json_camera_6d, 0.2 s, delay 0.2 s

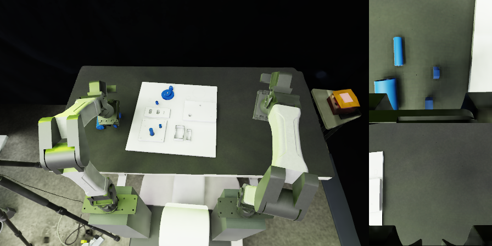R 285 -17 840, 12 -4 99, 98 17 -11, 29. L -311 7 987, 0 11 99, 100 -3 1, 32. Camera 878, -1 -52 -85
{"right": {"position": [0.285, -0.017, 0.840], "rotation": [0.166, -0.984, -0.060, 0.978, 0.172, -0.114], "gripper": 0.029}, "left": {"position": [-0.311, 0.007, 0.987], "rotation": [-0.031, -0.994, 0.110, 1.000, -0.030, 0.007], "gripper": 0.032}}

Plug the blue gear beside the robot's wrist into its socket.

{"right": {"position": [0.285, -0.017, 0.840], "rotation": [0.166, -0.984, -0.060, 0.978, 0.172, -0.115], "gripper": 0.029}, "left": {"position": [-0.310, 0.004, 0.998], "rotation": [-0.039, -0.990, 0.137, 0.999, -0.038, 0.010], "gripper": 0.032}}
